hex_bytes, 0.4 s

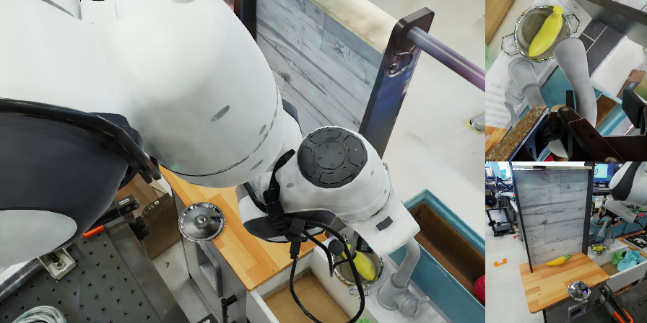R 225 686 425, 39 86 32, 20 -41 89, 50. Camera 884, 0 78 62, 100 0 0

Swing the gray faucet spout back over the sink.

7FF7FE80181280480867E
